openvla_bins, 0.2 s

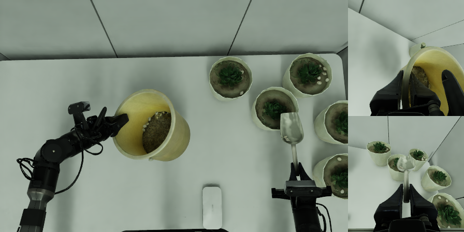R 328 140 930, 7 -75 65, 98 -8 -20, 11. L -143 7 946, 66 -38 65, 67 -11 -74, 11. Camera 1146, 0 -16 -99

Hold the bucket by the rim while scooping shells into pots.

132 128 131 127 129 130 0 128 128 128 126 131 127 0
